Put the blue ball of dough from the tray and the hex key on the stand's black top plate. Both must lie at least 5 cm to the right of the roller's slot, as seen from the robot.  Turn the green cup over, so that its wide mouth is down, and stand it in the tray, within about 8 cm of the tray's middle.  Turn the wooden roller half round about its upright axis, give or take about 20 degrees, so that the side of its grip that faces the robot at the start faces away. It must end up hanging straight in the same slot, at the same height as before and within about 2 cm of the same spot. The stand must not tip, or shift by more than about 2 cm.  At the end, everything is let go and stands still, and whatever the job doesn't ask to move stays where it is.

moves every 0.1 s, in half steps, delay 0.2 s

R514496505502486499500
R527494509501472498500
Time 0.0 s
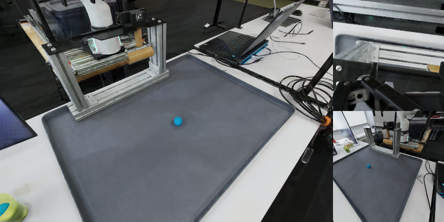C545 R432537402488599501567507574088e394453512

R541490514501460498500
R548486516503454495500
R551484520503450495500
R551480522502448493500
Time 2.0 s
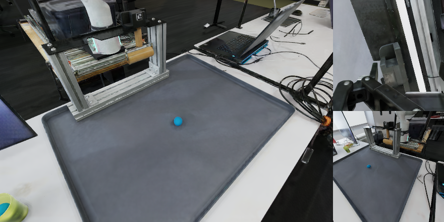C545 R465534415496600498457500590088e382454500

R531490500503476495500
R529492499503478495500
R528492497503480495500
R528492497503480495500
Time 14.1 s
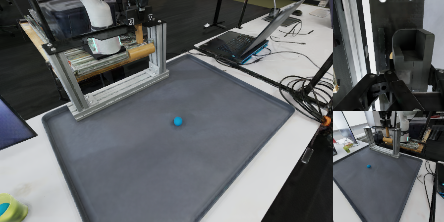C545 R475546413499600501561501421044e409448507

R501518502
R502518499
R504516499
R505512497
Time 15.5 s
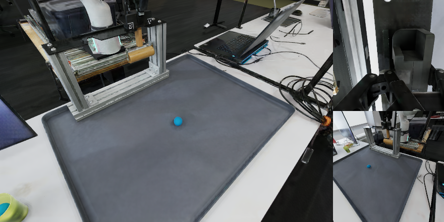C545 R475550414500600500561500421044e408449508

hold
hold
hold
R500498500500502500523
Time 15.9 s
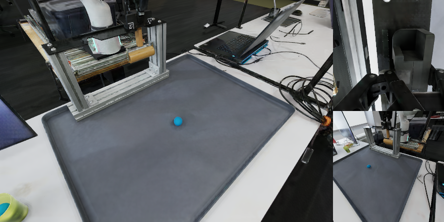C545 R475550413500600500561500421044e408449508

R500498500500502500523
R500498500500502500523
R500500500500502500515
R500500500500500500505
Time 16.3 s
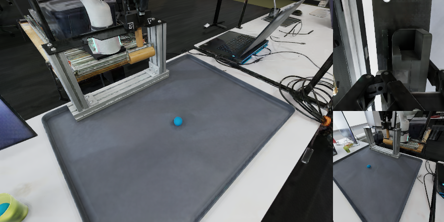C545 R475549413500600500561500421061e408449508

hold
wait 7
R500470500
R500438500501498502500
R517414479501490502500
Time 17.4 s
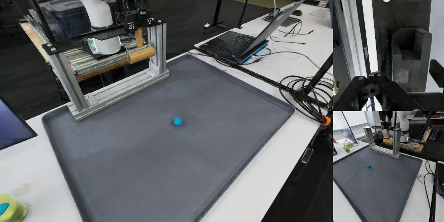C545 R475549413501600500561499421066e408449508

R531404461501484502500
R542434441503476503500
R547470428504472507500
R551504418507468511500
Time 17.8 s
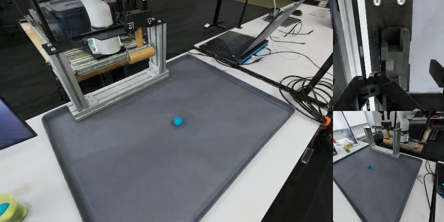C545 R480536409504600497564495424066e409448506

R537518435509474510500
R537532430506476509500
R540540425504476507500
R546546417502474506500
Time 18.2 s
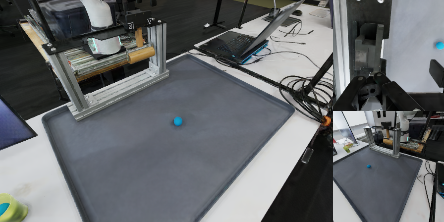C545 R486536401503600499573497431066e414446496

R537538435502480506500
R534546433502478506500
R534554431500472506500
R538564424500468506500
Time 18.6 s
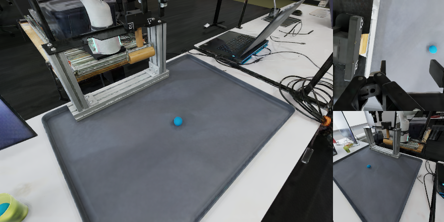C545 R492541392503600500578498438066e420445485

R529554439500474506500
R529560439502474506500
R529564437499472504500
R532572432499468504500
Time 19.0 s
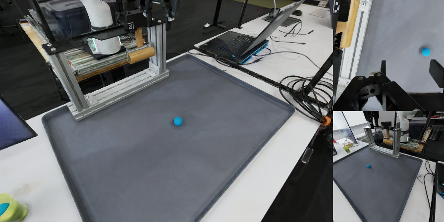C545 R496549385502600500585499447066e425446476

R525560444499474504500
R525566444501474504500
R524572442499474504500
R526580435499470504500
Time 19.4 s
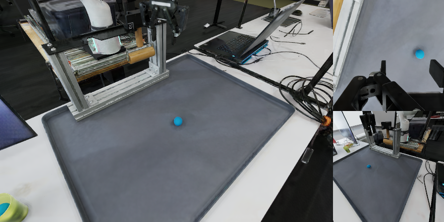C545 R500557378502600500590498457066e430448466

R521566447499476504500
R523570446499476504500
R524574442499474504500
R527580437499472504500
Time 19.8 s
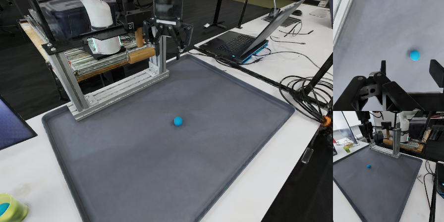C545 R503566372502600500594498466066e435451458

R521566447499476504500
R521572445499476504500
R524576442499474504500
R526584435499470504500
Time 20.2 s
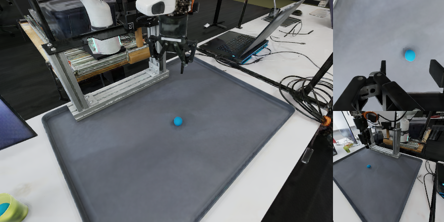C545 R506575366502600501597499475066e440456450

R521570447499476502500
R521576445499474502500
R519574447499474502500
R518574450499474502500
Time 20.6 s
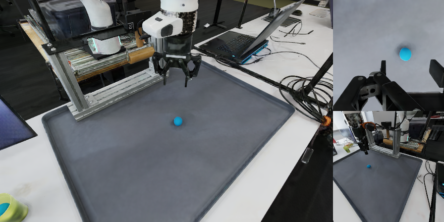C545 R510585359502600500599499486066e444462442

R516570452499476502500
R511554462499482502500
R506548469499486502500
R502542477499488502500
